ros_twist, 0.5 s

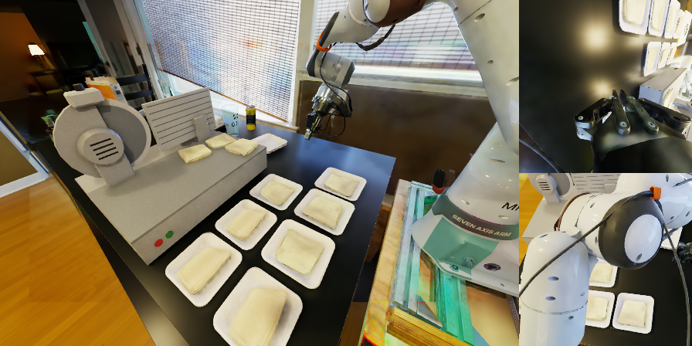R 505 -269 86, 8 60 -79, 10 79 61, 12. Camera 198 494 473, 50 -63 -59, -80 -60 -4

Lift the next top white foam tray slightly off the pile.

twist: {linear: {x: 0.117, y: -0.031, z: 0.002}, angular: {x: -0.13, y: 0.00, z: -0.07}}
gripper: {position: 0.012}
